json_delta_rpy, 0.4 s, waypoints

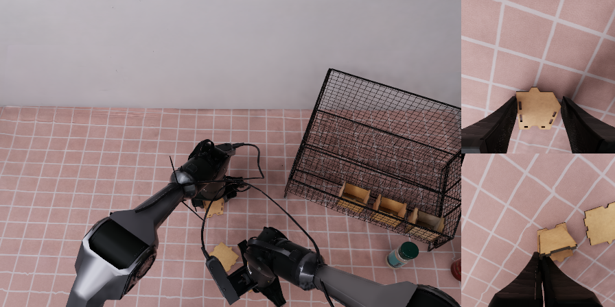R 186 -54 50, -2 -1 -100, 85 53 -2, 2. L 385 45 12, 1 0 -100, 25 -97 0, 51. Camera 18 8 939, 47 0 -88, 0 -100 1

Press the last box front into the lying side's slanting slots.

{"right": {"position": {"x": 0.1, "y": -0.1, "z": -1.3}, "grip": 0.17}, "left": {"grip": 0.40}}
